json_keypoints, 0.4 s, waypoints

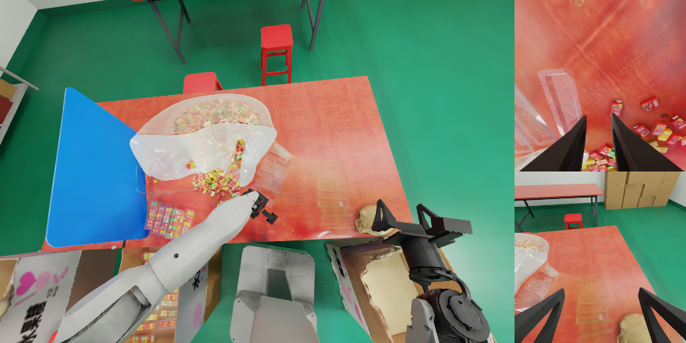R 436 -251 386, 92 -2 -40, -2 -100 0, 89. L 421 141 53, 1 0 -100, -85 53 -1, 29. Base. Head 15 60. Camera 353 68 840, 29 12 -95, 13 -99 -8
{"right": {"points": [326.2, -248.9, 433.6, 437.3, -196.2, 386.0, 435.5, -305.3, 386.3]}, "left": {"points": [420.3, 141.4, 173.5, 400.6, 153.8, 53.2, 441.9, 128.1, 53.7]}, "base": [0.0, 0.0, 0.000], "head": [0.261, 1.049]}

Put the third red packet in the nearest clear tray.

{"right": {"points": [326.2, -248.9, 433.6, 437.4, -196.2, 386.1, 435.6, -305.4, 386.4]}, "left": {"points": [403.8, 164.1, 161.6, 384.9, 178.0, 41.3, 425.3, 148.5, 41.9]}}
